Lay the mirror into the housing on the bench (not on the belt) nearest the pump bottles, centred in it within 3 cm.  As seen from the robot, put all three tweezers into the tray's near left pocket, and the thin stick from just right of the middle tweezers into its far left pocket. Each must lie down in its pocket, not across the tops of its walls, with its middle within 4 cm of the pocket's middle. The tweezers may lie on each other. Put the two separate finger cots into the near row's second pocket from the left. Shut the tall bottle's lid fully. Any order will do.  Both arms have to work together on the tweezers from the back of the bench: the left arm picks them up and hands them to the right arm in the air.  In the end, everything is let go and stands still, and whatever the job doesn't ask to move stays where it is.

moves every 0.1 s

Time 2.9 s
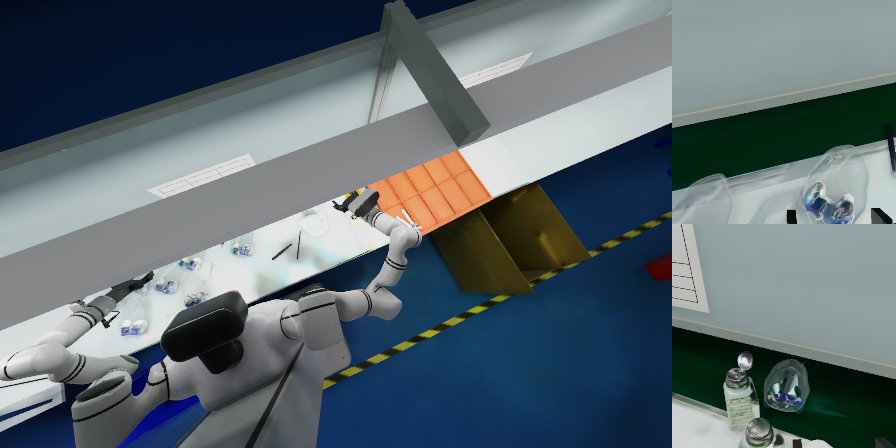C575 R504699329445557560572497570064e532678238 L328700255490582556599501516065e343679186

R487506503502496503500
R474512505503492506500
R456520507504486510500
R446524510506483513500
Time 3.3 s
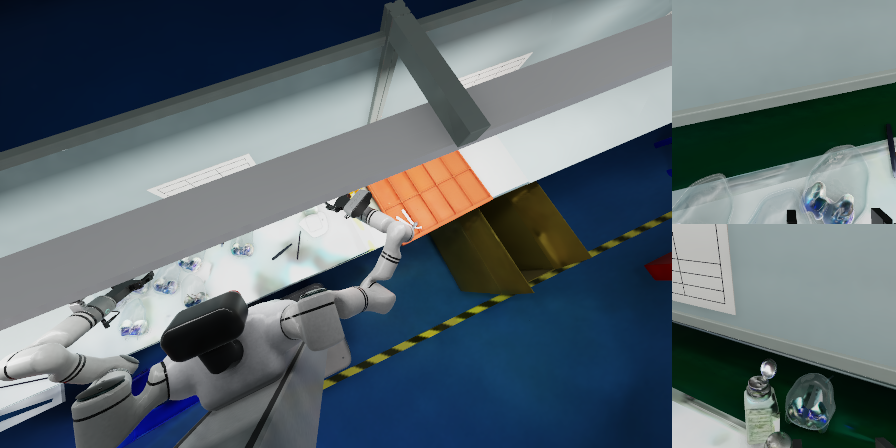C575 R491705331431549554560497580064e528680242 L328700255490582556599501516065e343679186

R442525511505483514500
R443524511505483513500
R456517509504487510500
R468511506502491508500
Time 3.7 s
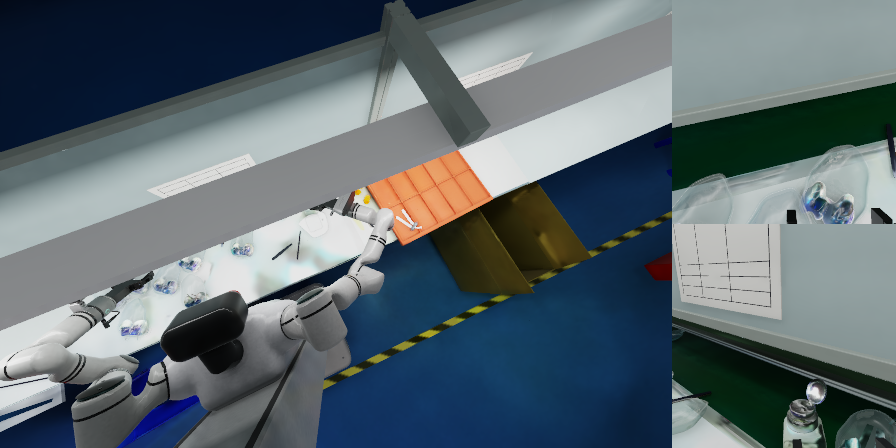C575 R472714335415533540542499591064e521682254 L328700255490582556599501516065e343679186

R484503504501495504500
R494500501
hold
hold
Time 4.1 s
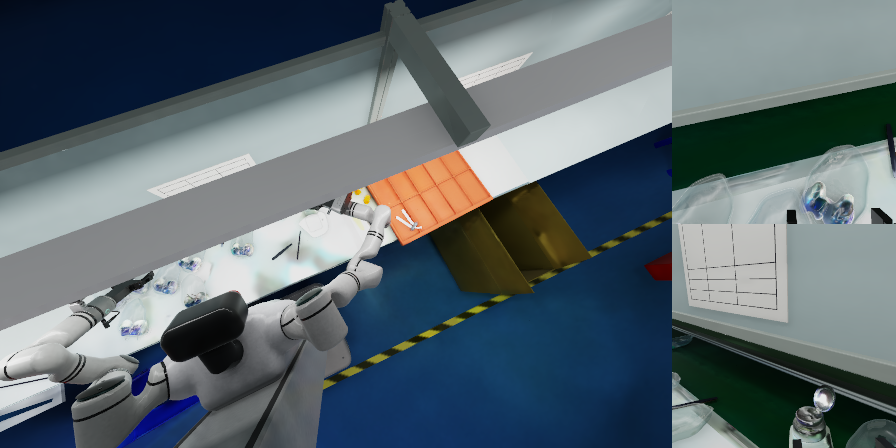C575 R469715336413531538540500592064e519681258 L328700255490582556599501516065e343679186

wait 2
R488501505
R477503510
R464505514
R459506516
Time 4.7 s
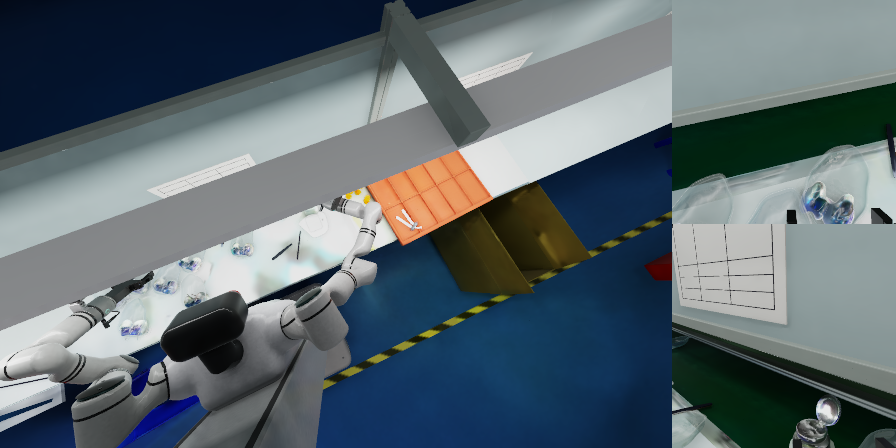C575 R461716339413531538540500592064e515682260 L328700255490582556599501516065e343679186

R458506516
R461505515
R469505512
R476505509
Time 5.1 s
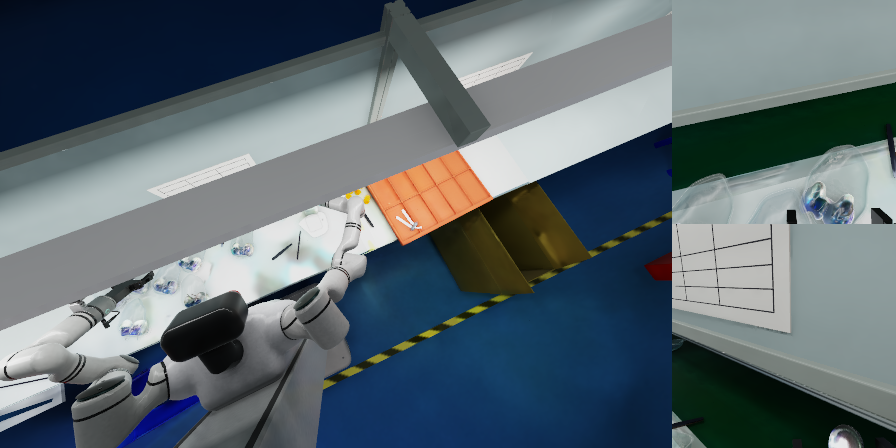C575 R445718346413531538540500592064e507683264 L328700255490582556599501516065e343679186

R481505508
R481504507
R488500500
R495498494
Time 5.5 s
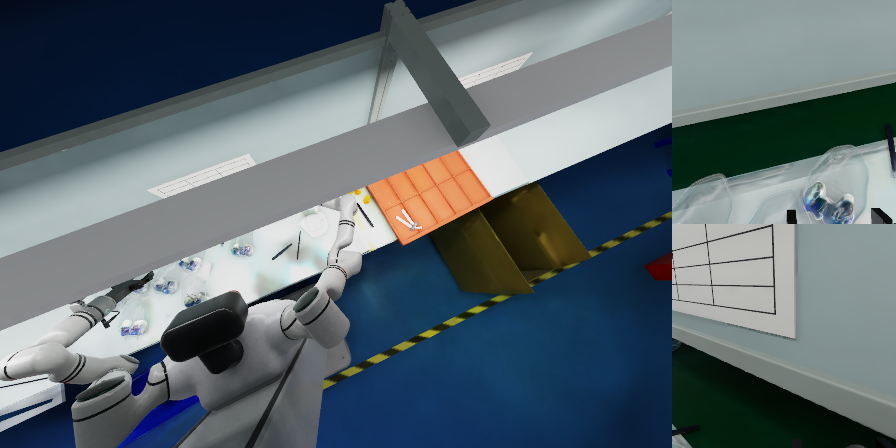C575 R439718348413531538540500592064e504683265 L328700255490582556599501516065e343679186

R501496491
R501495489
R501494488
R501496487
